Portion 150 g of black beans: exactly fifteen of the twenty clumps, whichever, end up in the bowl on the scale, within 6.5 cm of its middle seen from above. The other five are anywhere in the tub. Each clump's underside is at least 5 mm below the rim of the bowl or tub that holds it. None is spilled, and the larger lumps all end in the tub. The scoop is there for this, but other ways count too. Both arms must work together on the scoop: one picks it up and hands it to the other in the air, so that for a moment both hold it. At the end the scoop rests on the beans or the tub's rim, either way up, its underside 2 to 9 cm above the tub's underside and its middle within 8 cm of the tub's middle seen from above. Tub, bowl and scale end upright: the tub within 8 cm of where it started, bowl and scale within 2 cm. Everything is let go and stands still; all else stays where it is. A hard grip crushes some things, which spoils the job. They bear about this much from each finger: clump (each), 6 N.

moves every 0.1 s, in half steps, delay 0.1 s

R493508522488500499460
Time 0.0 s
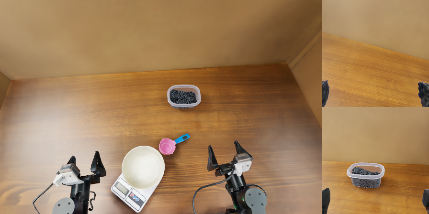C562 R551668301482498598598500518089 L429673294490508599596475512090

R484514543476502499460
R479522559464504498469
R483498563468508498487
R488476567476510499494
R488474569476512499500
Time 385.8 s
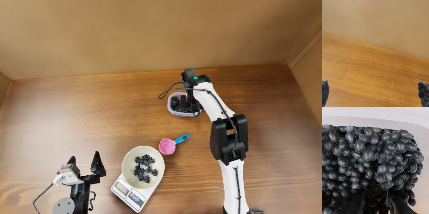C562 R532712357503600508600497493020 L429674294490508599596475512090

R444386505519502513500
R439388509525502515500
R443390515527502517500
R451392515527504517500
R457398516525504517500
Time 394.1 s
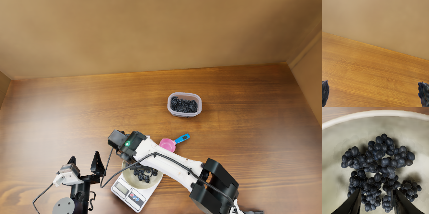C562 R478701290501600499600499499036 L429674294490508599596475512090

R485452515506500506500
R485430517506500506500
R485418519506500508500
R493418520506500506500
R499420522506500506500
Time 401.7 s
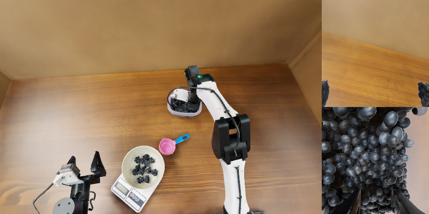C562 R533712363499599517523484596028 L429674294490508599596475512090

R509528486494502496500
R509528486494502496500
R509528486494502496500
R511524487494502494500
R511522489494502494500
R511522489494502494500
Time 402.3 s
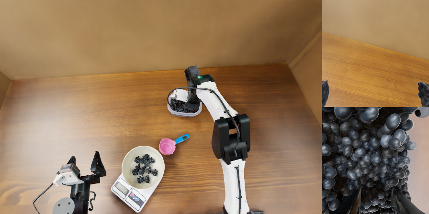C562 R533713363498599516523484596028 L429674294490508599596475512090

R511518491496502494500
R508512494
R508506494
R508504494
R508504494
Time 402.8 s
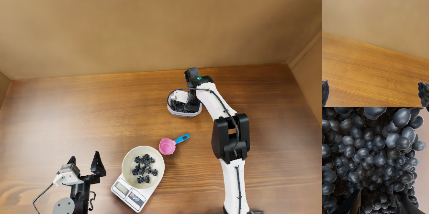C562 R533715363499599515523485596028 L429674294490508599596475512090

R507492490
R507480488
R507480488
R507480490
R504486492
R504490494
R504490494
R504496492
R504500494
R506502492
R506502492
R504502492
R504502492
R504500492
R506502492
R504500492
R504500492
R504500492
R504500492
R504500492498500496491
R504500492498500498491
R504500494498500498495
R504500494
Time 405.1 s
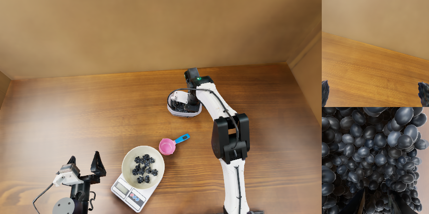C562 R534715362500599515523485596020 L429674294490508599596475512090

R504498494
R502498494
R502500494
R504498494
R504500494
R504498494
R504498494
R502500494
R504498494
R504498494
R502492496
R502482498502500498500
R502470502504500498500
R502460502506500500500
R499444512514500501500
R497428520518500503500
R495410524520500503500
R493392526520500503500
R487382517518508505500
R481380511516516509500
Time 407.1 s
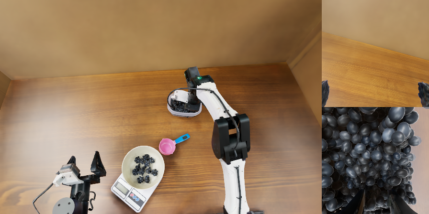C562 R534712363501599517523484596020 L429674294490508599596475512090

R476394503513530513500
R472404503513540517500
R466410502513548519500
R460410504513550519500
R454410504515552521500
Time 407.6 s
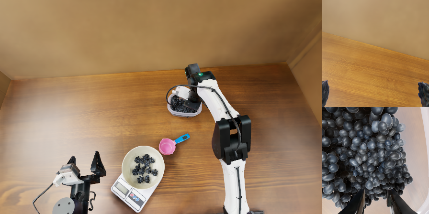C562 R535708361502599514543487589020 L429674294490508599596475512090

R452414505515552521500
R454418502513554521500
R452418501513554523500
R452418501515554523500
R452420499513554523500
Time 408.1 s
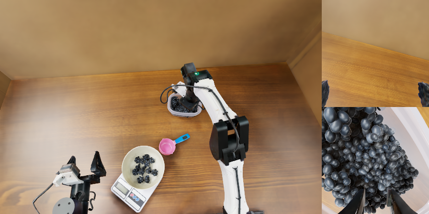C562 R531706360502599513570489571020 L429674294490508599596475512090

R452418497513552523500
R452416497513552523500
R452414497513552525500
R450412497513554525500
R450412497513554525500
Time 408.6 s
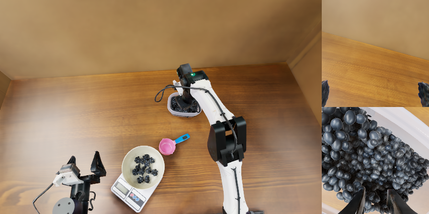C562 R527705358502599513589493545020 L429674294490508599596475512090

R448412497515554525500
R450410499515550525500
R452412495515548525500
R458416496513538523500
R458422494511538521500
